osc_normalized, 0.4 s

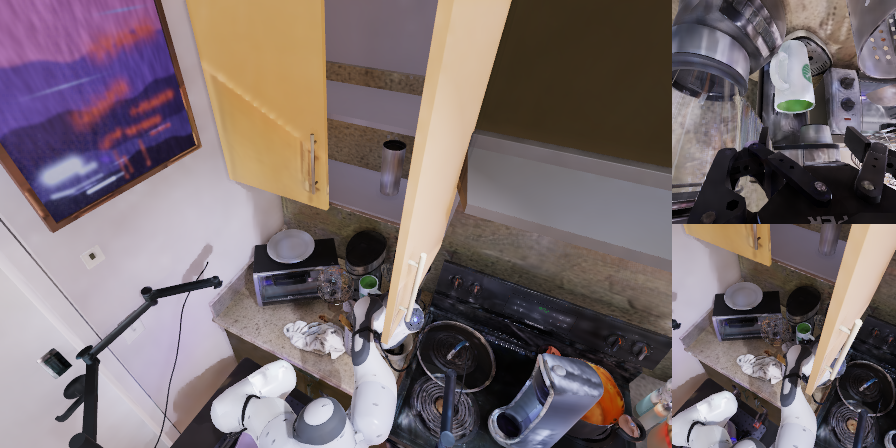R 565 -166 250, 59 52 -62, -66 75 -1, 83. Camera -270 -412 1354, 67 36 -66, 47 -88 0

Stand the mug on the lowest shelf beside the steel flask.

[0.074, 0.033, -0.219, -0.026, 0.036, 0.062, -1.00]
